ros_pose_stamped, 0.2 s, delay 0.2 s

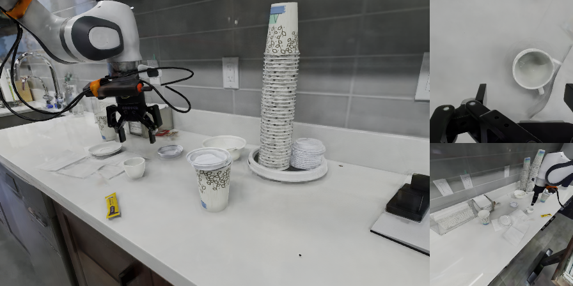R 528 6 110, 0 0 -100, -43 90 0, 87. Camera 134 -579 341, 74 58 -34, 60 -80 -5
pose: {position: {x: 0.5279, y: 0.0059, z: 0.1096}, orientation: {x: -0.220, y: 0.975, z: -0.001, w: 0.000}}
gripper: {position: 0.0875}

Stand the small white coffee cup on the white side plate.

pose: {position: {x: 0.5194, y: 0.0156, z: 0.0856}, orientation: {x: -0.219, y: 0.976, z: 0.000, w: 0.000}}
